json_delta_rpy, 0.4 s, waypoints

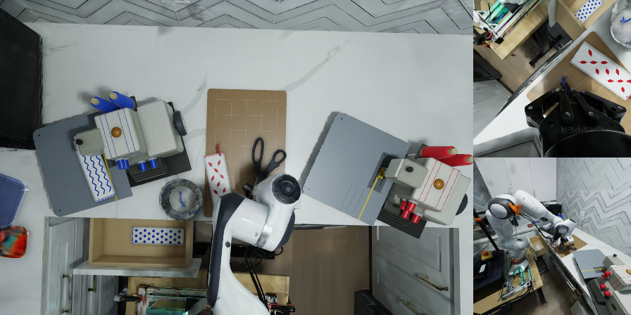R 432 -125 35, -20 15 -97, 66 75 -2, 6. Camera 536 -60 1147, 3 0 -100, 7 -100 0

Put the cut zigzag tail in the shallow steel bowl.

{"arm": {"position": {"x": -7.5, "y": 22.2, "z": 77.5}, "rotation": {"roll": 0.8, "pitch": -1.1, "yaw": 3.9}, "grip": 0.00}}
